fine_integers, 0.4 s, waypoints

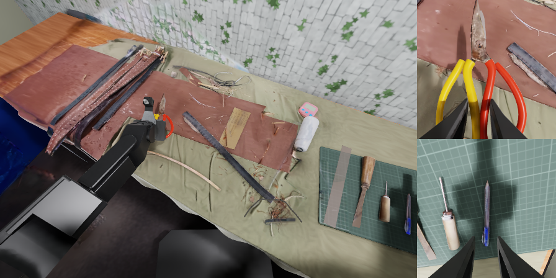R 314 -645 87, 0 0 -100, -50 -86 0, 27. L 604 209 92, 66 -6 -75, -8 -100 1, 27. Base. Camera 216 25 665, 50 0 -86, -2 -100 0
31424,-64493,8709,30334,-8171,29,2722,60419,20889,9159,29060,-1120,10919,2676,0,0,0

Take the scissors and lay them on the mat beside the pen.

33026,-58308,13172,30671,-5854,506,5622,59653,18576,10739,28639,-2303,10930,0,-1,0,-7
